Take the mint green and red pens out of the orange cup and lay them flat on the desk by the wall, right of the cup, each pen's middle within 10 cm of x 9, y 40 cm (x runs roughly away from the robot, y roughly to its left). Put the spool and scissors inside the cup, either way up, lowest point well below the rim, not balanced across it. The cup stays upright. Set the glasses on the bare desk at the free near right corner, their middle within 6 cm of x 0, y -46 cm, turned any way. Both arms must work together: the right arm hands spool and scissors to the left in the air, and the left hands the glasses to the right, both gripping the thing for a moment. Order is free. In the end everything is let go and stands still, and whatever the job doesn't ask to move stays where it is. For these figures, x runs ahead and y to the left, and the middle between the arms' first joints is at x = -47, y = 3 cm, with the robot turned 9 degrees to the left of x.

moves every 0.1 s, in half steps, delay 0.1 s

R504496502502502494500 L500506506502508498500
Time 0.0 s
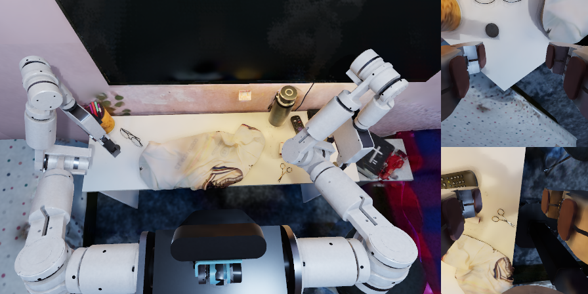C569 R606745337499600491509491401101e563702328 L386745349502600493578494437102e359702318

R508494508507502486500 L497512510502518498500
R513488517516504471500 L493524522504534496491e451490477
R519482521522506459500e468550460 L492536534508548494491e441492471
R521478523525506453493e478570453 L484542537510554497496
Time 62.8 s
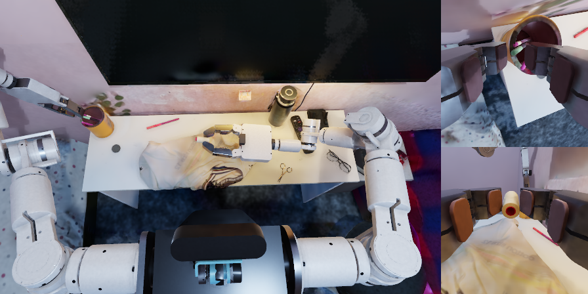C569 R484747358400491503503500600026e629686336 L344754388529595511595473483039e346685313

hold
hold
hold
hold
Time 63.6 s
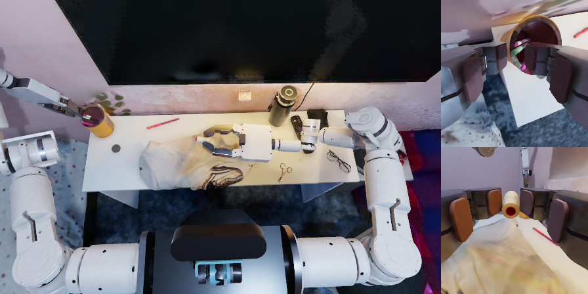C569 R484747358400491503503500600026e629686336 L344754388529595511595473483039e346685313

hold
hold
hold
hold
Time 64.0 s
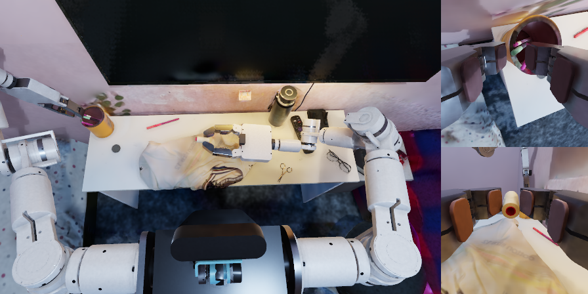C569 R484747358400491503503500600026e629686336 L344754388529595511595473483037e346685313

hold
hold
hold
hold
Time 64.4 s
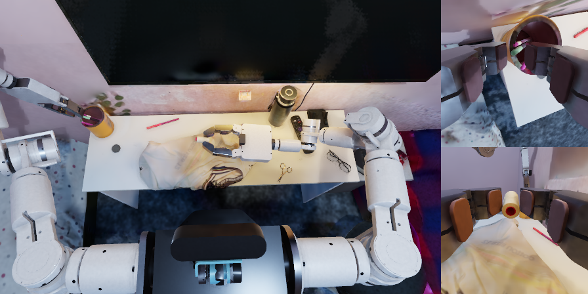C569 R484747358400491503503500600026e629686336 L344754388529595511595473483039e346685313

hold
hold
hold
hold
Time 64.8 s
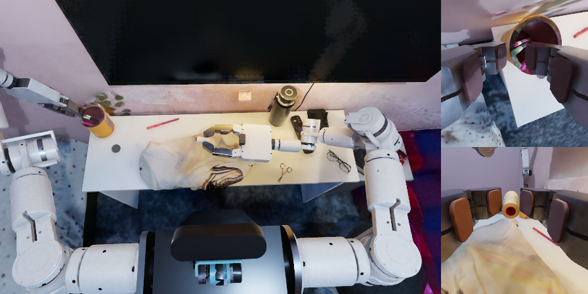C569 R484747358400491503503500600026e629686336 L344754388529595511595473483037e346685313

hold
hold
hold
hold
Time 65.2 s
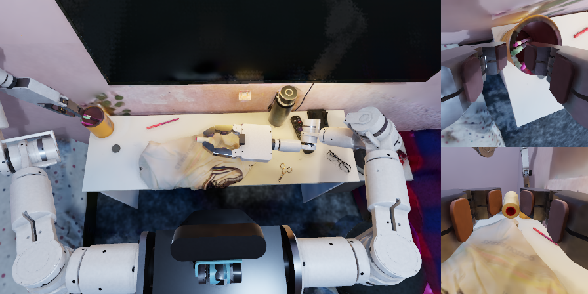C569 R484747358400491503503500600026e629686336 L344754388529595511595473483039e346685313

hold
hold
hold
hold
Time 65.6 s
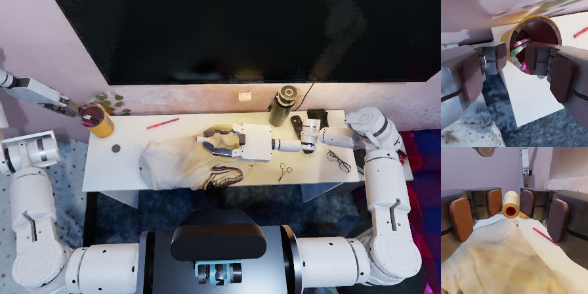C569 R484747358400491503503500600026e629686336 L344754388529595511595473483038e346685313

hold
hold
hold
hold
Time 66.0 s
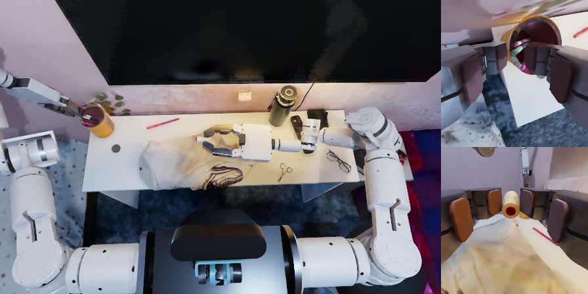C569 R484747358400491503503500600026e629686336 L344754388529595511595473483038e346686313

L500506498498492500500
L500512494498484498500
L502522492500476496495
L505528490500470496493
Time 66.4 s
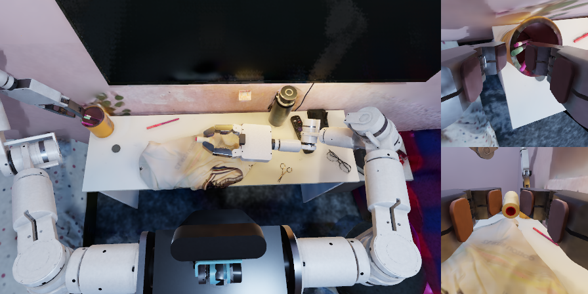C569 R484747358400491503503500600026e629686336 L344756388529595514596471497031e345692311

L504530494500482498500
L506530498
L504516500500498500487
L502506500500498500489e492502494
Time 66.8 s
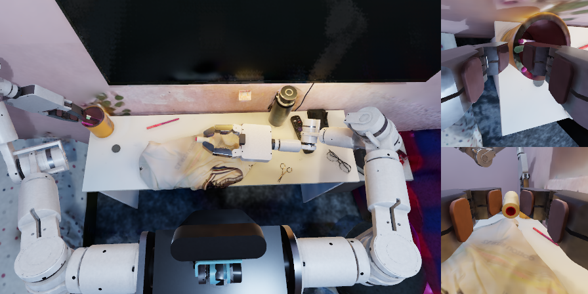C569 R484747358400491503503500600026e629686336 L345761387529594516595470502019e345699309

Le490498493
hold
hold
hold
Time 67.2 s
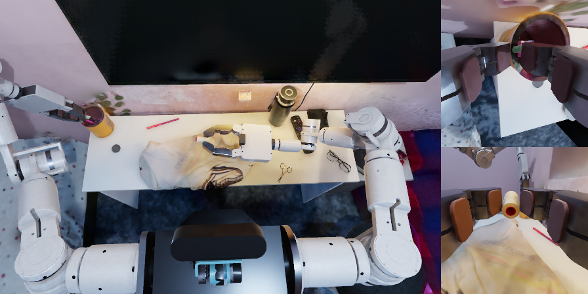C569 R484747358400491503503500600026e629686336 L345761387529594516596471502020e345700308

hold
hold
hold
L500500500500500500487
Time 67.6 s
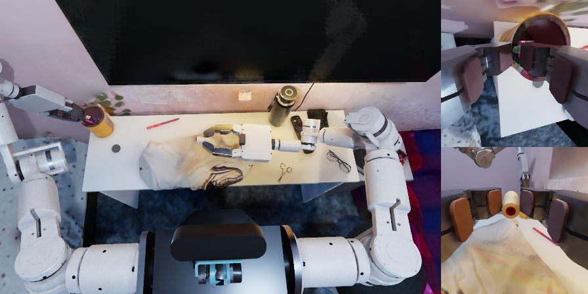C569 R484747358400491503503500600026e629686336 L345761387529594516596471502020e345700308

L500500500500500500487
hold
hold
L500500500500500500507
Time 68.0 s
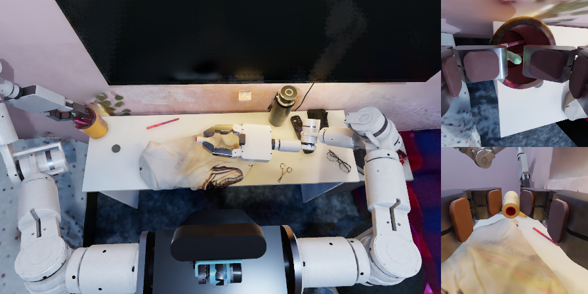C569 R484747358400491503503500600026e629686336 L345761387529594516596470502004e345700308

hold
hold
hold
hold
